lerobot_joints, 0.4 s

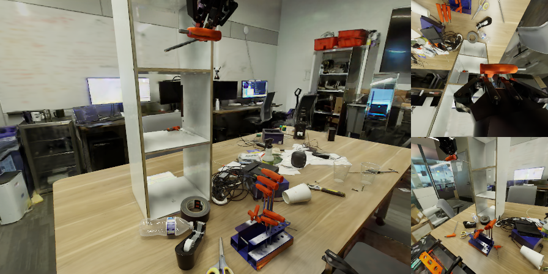R joints 12 -30 2 -122 -5 125 11, 508 116 680, 54 4 -84, -9 100 -1, 18. Camera 66 412 573, 79 -55 -27, -57 -82 0
{"j1.pos": 11.8, "j2.pos": -30.1, "j3.pos": 2.4, "j4.pos": -122.0, "j5.pos": -5.1, "j6.pos": 125.3, "j7.pos": 10.8, "grip.pos": 22}

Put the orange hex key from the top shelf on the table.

{"j1.pos": 13.0, "j2.pos": -45.1, "j3.pos": 3.0, "j4.pos": -139.4, "j5.pos": -5.4, "j6.pos": 129.7, "j7.pos": 13.0, "grip.pos": 0}
